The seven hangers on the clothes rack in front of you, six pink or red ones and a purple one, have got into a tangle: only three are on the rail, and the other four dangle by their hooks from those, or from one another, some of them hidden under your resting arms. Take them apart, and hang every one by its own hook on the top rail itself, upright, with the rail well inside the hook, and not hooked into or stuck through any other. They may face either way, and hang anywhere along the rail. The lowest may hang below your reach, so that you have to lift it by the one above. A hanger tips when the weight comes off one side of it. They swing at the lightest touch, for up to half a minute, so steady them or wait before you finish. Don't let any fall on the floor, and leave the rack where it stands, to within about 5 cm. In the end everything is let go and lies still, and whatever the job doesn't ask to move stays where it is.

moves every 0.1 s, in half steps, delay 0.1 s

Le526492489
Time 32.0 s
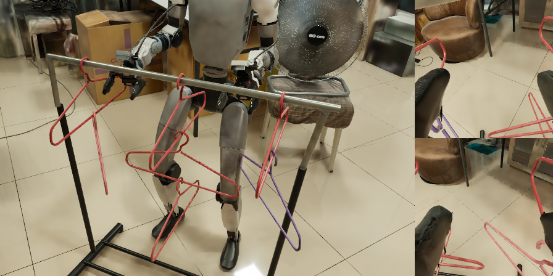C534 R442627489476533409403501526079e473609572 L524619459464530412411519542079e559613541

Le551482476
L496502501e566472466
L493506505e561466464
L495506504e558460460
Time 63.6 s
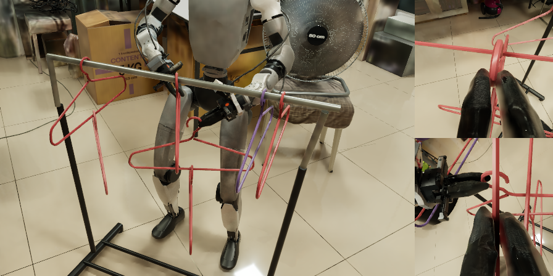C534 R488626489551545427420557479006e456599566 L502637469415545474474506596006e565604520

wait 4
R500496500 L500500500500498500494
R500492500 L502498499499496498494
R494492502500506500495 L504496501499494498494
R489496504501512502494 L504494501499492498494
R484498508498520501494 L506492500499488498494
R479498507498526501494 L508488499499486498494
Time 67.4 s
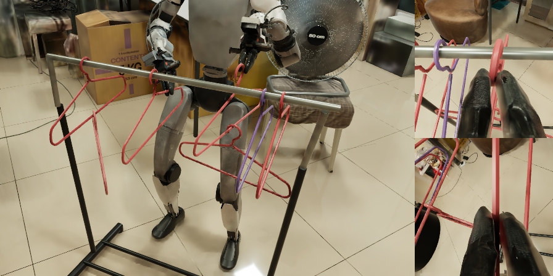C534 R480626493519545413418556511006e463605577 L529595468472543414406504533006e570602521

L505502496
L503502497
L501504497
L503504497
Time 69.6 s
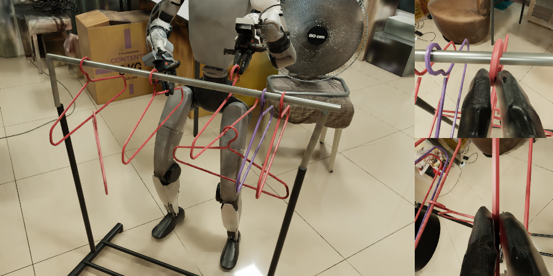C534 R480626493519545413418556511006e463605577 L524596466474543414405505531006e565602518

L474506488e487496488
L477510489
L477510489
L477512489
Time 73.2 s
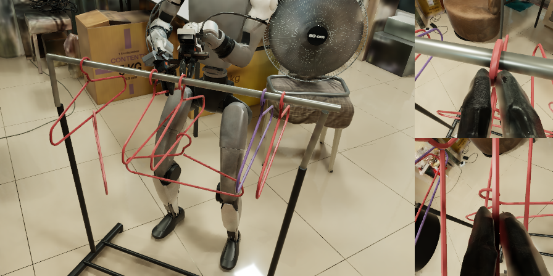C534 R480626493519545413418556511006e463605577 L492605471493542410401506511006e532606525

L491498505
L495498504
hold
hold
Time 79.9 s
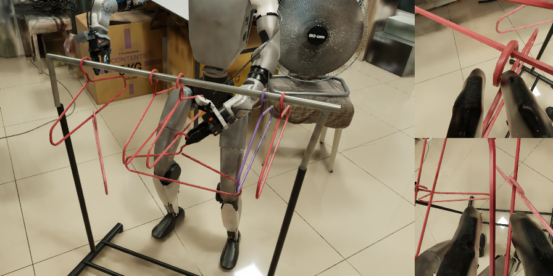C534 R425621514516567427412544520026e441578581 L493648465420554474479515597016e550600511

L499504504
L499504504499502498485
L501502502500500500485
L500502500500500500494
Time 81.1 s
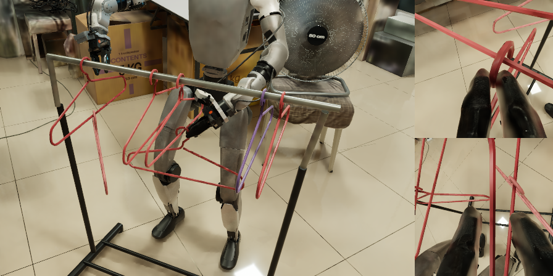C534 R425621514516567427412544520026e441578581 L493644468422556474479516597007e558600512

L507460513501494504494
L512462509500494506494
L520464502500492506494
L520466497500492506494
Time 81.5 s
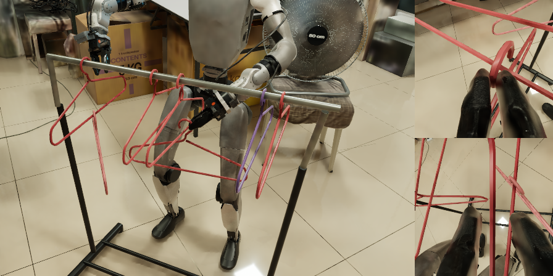C534 R425621514516567427412544520026e441578581 L496639471422556472477516596007e564598513

L523472492499492504494
L523482492501494504494
L520488491501494504494
L514490491501496504494
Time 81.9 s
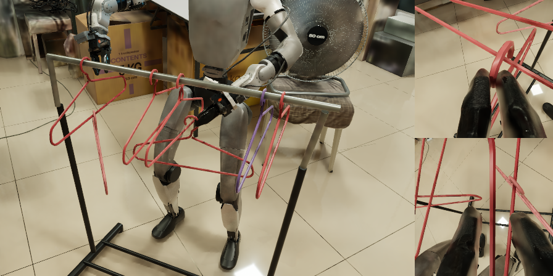C534 R425621514516567427412544520026e441578581 L500637470423556469473516595007e568597514

L513492493
L513494493
L516496492
L518496490
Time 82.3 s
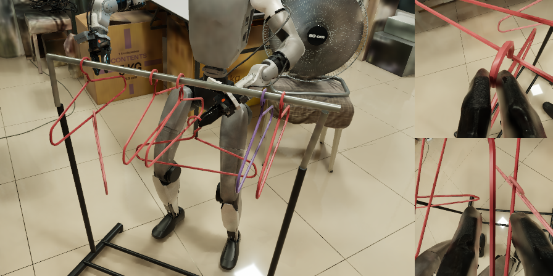C534 R425621514516567427412544520026e441578581 L502637470423556469473516595007e569597515

L516496490
L509494490
L504494492
L504494492
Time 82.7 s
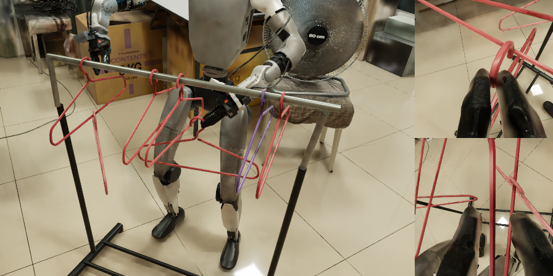C534 R425621514516567427412544520026e441578581 L504638469423556469473516595007e570596515

L502494495
L502492495
L502494495
L501496497
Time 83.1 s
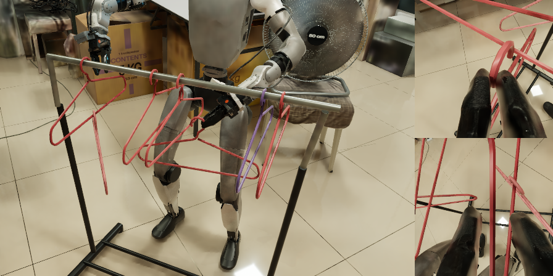C534 R425621514516567427412544520026e441578581 L504637469423555469472515595007e570596515

hold
hold
hold
L504500499500492500494
L509500497500484500494
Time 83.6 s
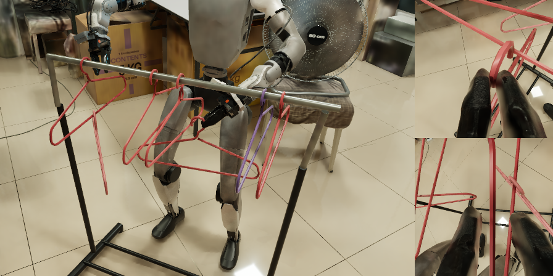C534 R425621514516567427412544520026e441578581 L504637469423555468472515595007e570597515

L515500495500472500494
L518496491500464500494
L523494492500460500494
L525492491499458498494
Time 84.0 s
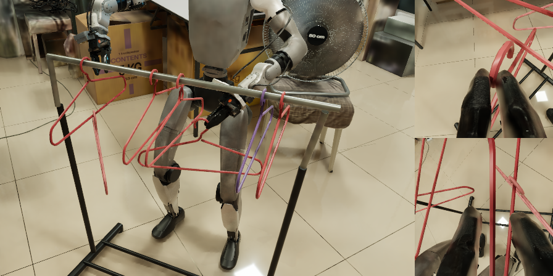C534 R425621514516567427412544520026e441578581 L508637468431555454453515587007e573598519

L525488493500458500494
L525484493500456500494
L524478496501456502494
L525474498500456500494
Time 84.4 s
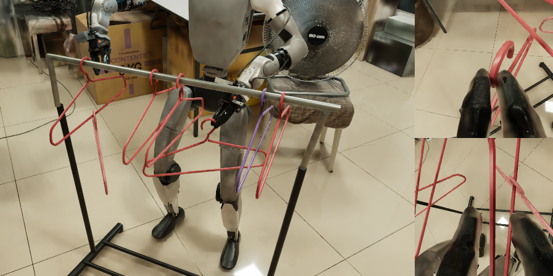C534 R425621514516567427412544520026e441578581 L513636466444556439434515574007e574599522

L527470503500458500494
L527468505500458500494
L529462509501458502494
L531456510501458504494
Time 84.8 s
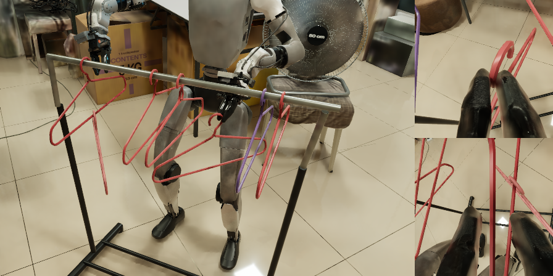C534 R425621514516567427412544520026e441578581 L518630466464555425415514551007e572603525

L535444515499458504494
L536432519498458507494
L536412517491464510494
L536396513484468510494
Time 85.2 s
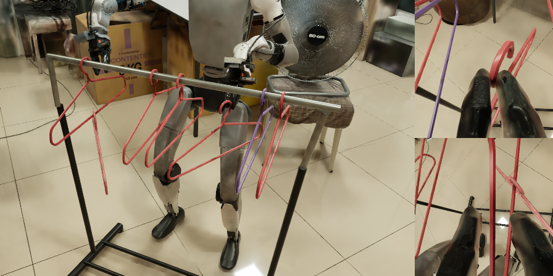C534 R425621514516567427412544520026e441578581 L525618468482553417404510527007e569606527

L529400505479476512494
L517416500477484514494
L512438498479488514494
L506446498481490513494
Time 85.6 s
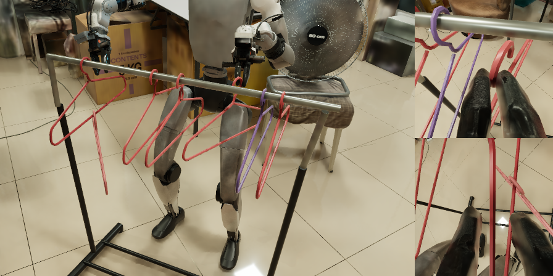C534 R425621514516567427412544520026e441578581 L529604468489542410401506515007e567606526

L502468499488494508494
L498486501495496504494
L496498501
L496500501
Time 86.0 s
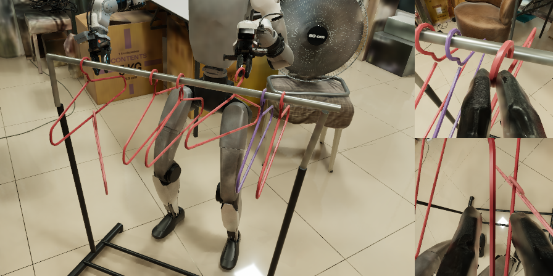C534 R425621514516567427412544520026e441578581 L530598468491536407401501510007e566606526

L497502503
L497502503
L497502503
L496502501
hold
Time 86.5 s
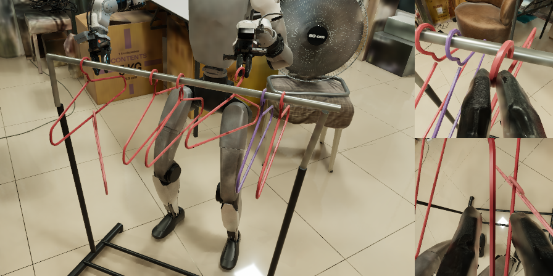C534 R425621514516567427412544520026e441578581 L530598468491536407401501510007e565606525

hold
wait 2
L494498489
L489496481
L486498477
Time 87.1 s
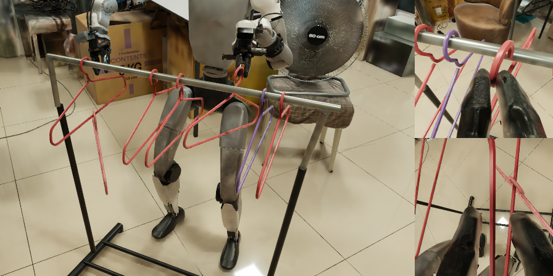C534 R425621514516567427412544520026e441578581 L529598467490536407401501511007e565606525

L488504479501498497494
L491506480
L493506481
L492506484501496497494
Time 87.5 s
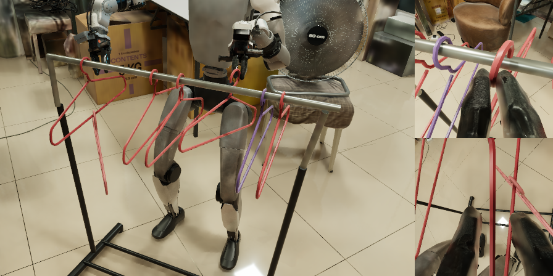C534 R425621514516567427412544520026e441578581 L526598464491536407401502511007e562606522

L492508484e475504496
L493508487502494499494
L498506488503492497494
L500502487501492496494
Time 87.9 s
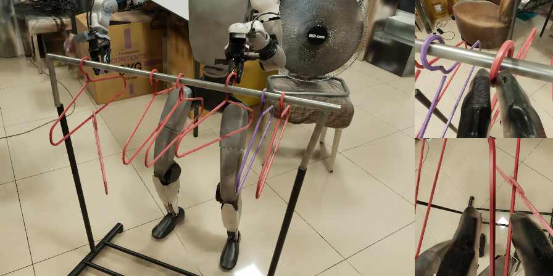C534 R425621514516567427412544520026e441578581 L524600462492538408400502509007e558606521

L500504489502492495494
L500506494505490496494
L498504494505488496494
L497510497511484494494e449506499
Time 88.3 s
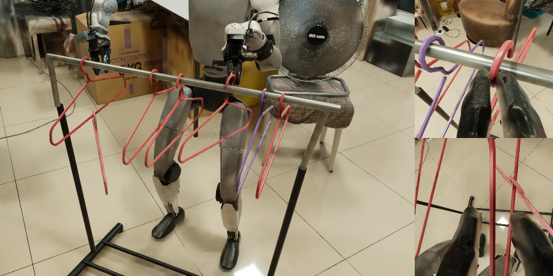C534 R425621514517567427412544520026e441578581 L523600460498540409400504503007e553607520

L497512499512482492494e435504502
L502512499513478489494
L511510496512474487494
L504510499511478490494
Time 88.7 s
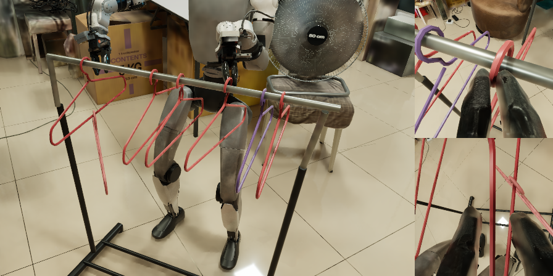C534 R425621514517567427412544520026e441578581 L522602460510548413401508493007e544607520

L504508501509482490494
L506504500506488492494
L506500498502494495494
L503498497
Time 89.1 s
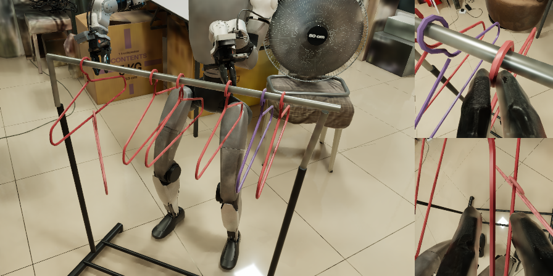C534 R425621514517567427412544520026e441578581 L523604461518551416402512485007e537606521

L499496498
L497496499
L496496499
L496496499
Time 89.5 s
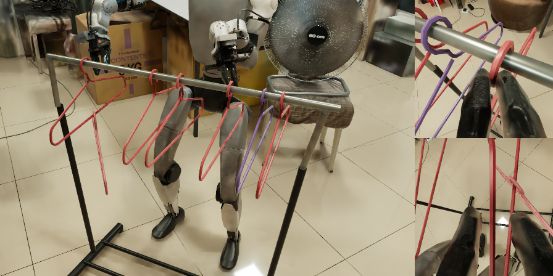C534 R425621514517567427412544520026e441578581 L523604460519551416402512485007e537606521

hold
hold
hold
R504510488 L500500500497500499514
R507520476 L500500500498500501508
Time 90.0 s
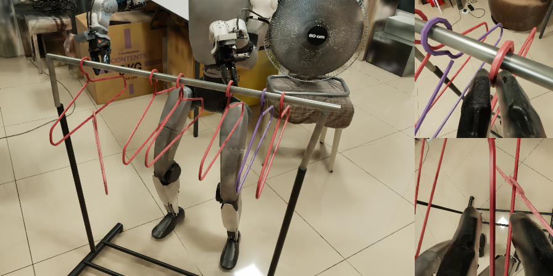C534 R426621513517566427413544520026e441578581 L523604460519551416402512485008e537606521

R506528468 L498496511497506503505
R504532469 L501494521498512505500e488510526
R502522480501500502488 L497488535495522510500e489514536
R500514494501500502488 L500484542491524512500
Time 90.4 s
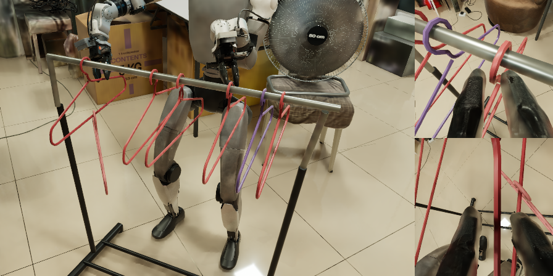C534 R427625508517566427413545520024e442581577 L522603463514550414401509490015e537607523

R499504498501500502478 L509484543487526511512
R503500497501498502484 L500486547488532515512
R503498497501498502494 L501486544490530514508e527516529
R504494499503498501495 L502488542490528514500
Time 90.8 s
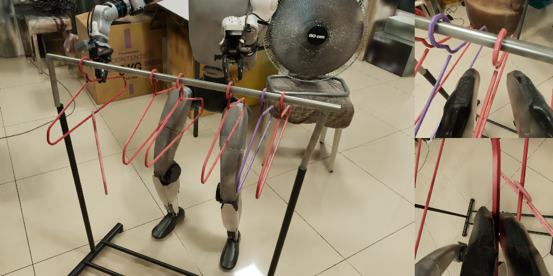C534 R427626508516566427413544520006e442581576 L524600471496545411400501505026e539610529

R511494496502500499495 L499492534493524511500
R515494495 L499494526494518508500
R528496488499504498495 L495496515498512505500e537504504
R538496482497506499495 L497502510499508503500e542504500
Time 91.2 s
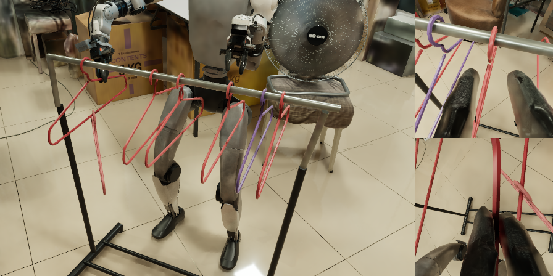C534 R428625508515568428412543522006e442582577 L525598475486540410401497514027e543612531

R553494477497508499495 L492502507501506502500
R563494474497508499495 L494506506
R574492470499510496495 L497504503e527498497
R579494470499510498495 L499504503e534498494
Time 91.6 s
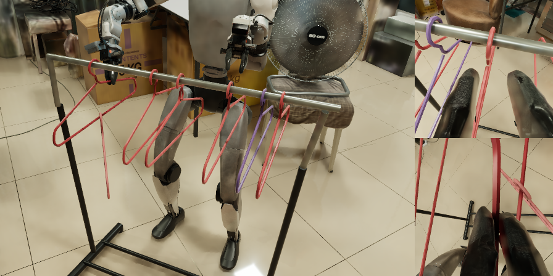C534 R437625504510567427414543527006e445587578 L524598475484539410401496516027e548612531

R580492470499512498495 L499504503
R579492470497512499494 L497506503
R552492480497508499494 L501504502
R546492481497506499495 Le531494491
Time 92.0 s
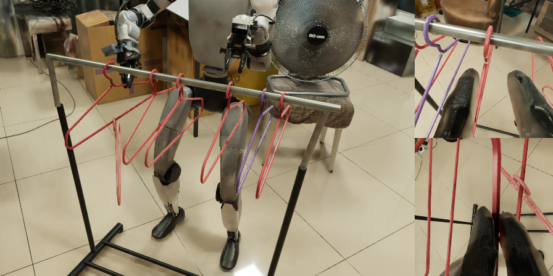C534 R449625499506567426416543533006e449593576 L524598476483540410402495517027e551612531

R542494481498506501495 Le533494491
R548492479497506499495
R541492483
R535492485497502499495
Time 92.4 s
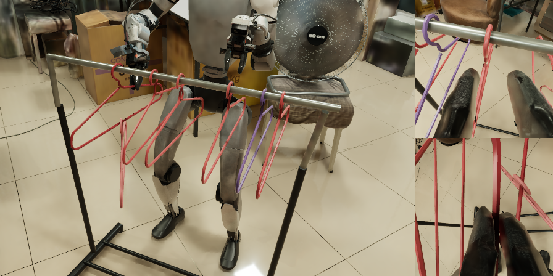C534 R454625497502568426418543537006e452597574 L523599476482540410402495517027e554611530

R533494486
R528494488497500499495
R526494489e519516487
R526494489498500501495e521516486 Le513496495
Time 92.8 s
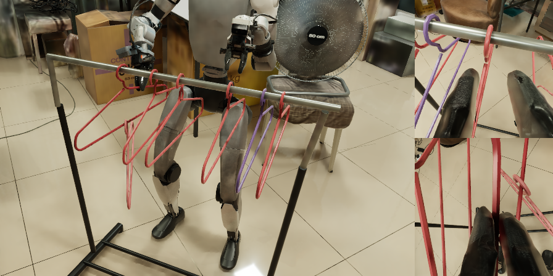C534 R458625495501568426419543539006e454599573 L524599476483540410402496517027e554611530

R520494491 Le513496495
R509498495
R511502494
R511502494
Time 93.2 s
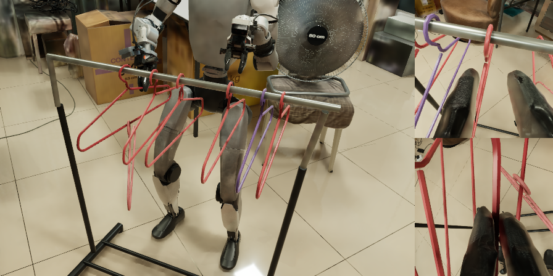C534 R460625495500568426419543540006e456600572 L524599476483540410402496517027e556611529

R511502496
R512502498
R512500498
R512500498
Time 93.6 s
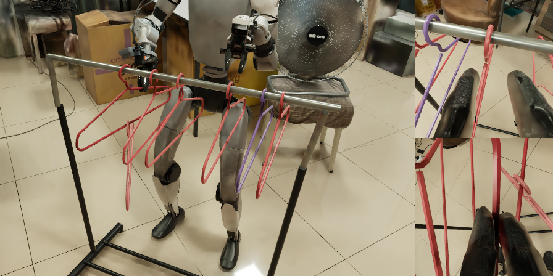C534 R460625494499567426419543539006e456601571 L524599476483540410402496517027e556611529

R512500498
R508500499
R506500500
R504500501
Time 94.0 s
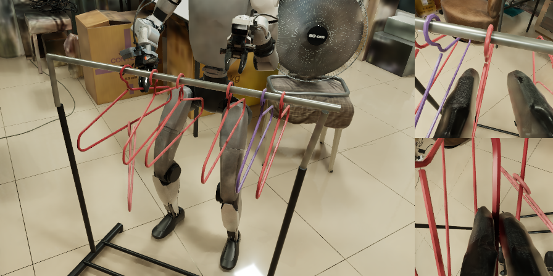C534 R461625494500567426419543539006e457601571 L524599476483540410402496517027e556611529

hold
hold
hold
hold
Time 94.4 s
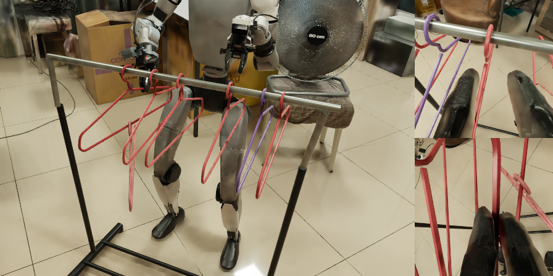C534 R461625494501567426419543538006e457601571 L524599476483540410402496517027e556611529

hold
hold
hold
hold
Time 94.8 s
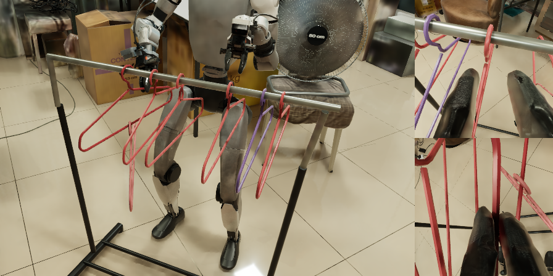C534 R461625494501567426418543538006e457601571 L524599476483540410402496517027e556611529

hold
hold
hold
hold
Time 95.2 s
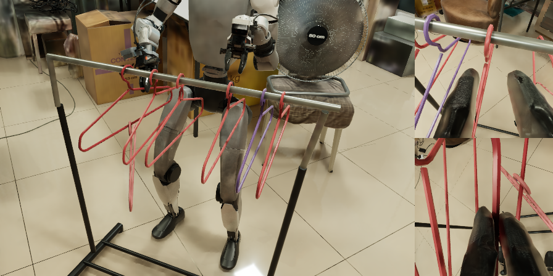C534 R461625494501567426418543538006e457601571 L524599476483540410402496517027e556611529

hold
hold
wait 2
R500500500500502500514
R500500500500502500508
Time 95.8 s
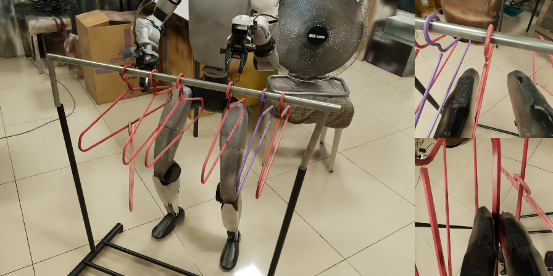C534 R461625494501567426419544538007e457601571 L524599476483540410402496517027e556611529

R497500499500502500505
hold
hold
hold
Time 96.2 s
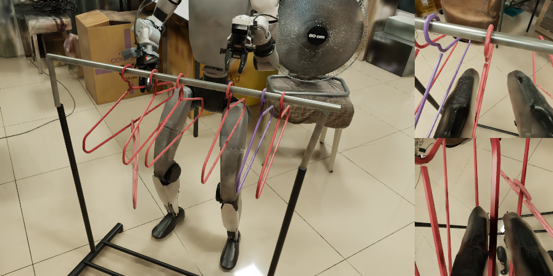C534 R462625494501567426419544539014e457601572 L524599476483540410402496517027e556611529

R499486515494500500500
R501474534487500500500
R492472543484502508500
R480476539483504512500
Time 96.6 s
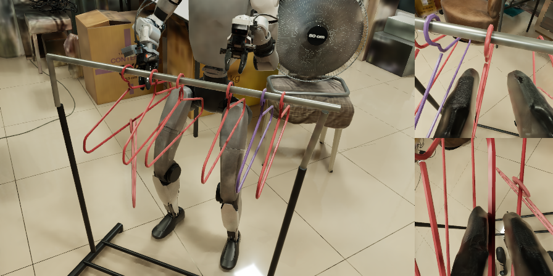C534 R461624500499564423419544538014e457601577 L524599476483540410402496517027e556611529

R457502530490506525513
R442526522496504531513
R450530514501504527507
R463552509507494525500
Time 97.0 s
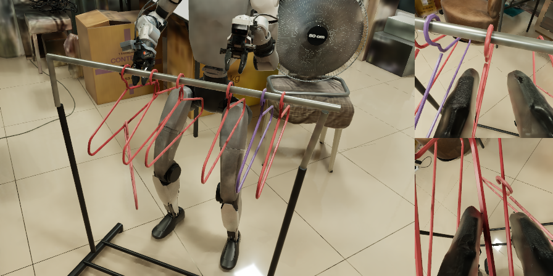C534 R453626504488560421414533539026e457600584 L524599476483540410402496517027e556611529

R477570506511484524500
R481568507512484521500
R485568505512478521500
R490574501514474521500
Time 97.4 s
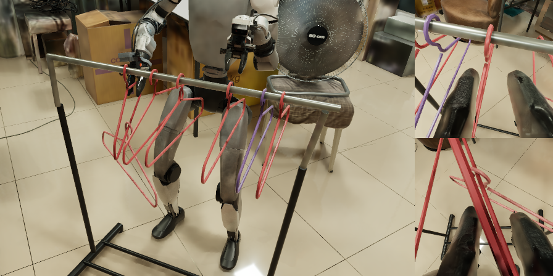C534 R450636504488562423407521531026e457600583 L524599476483540410402496517027e556611529

R491560503512480517500
R494564506514478516500
R498566507514472516500
R496554508512478515500
